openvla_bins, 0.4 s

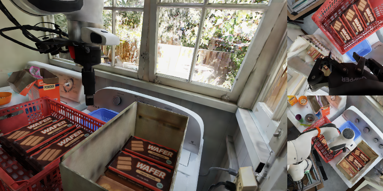R -173 11 449, -11 92 39, -36 -40 84, 88. Camera 482, 11 -92 -38

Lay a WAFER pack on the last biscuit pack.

92 123 141 131 100 117 255
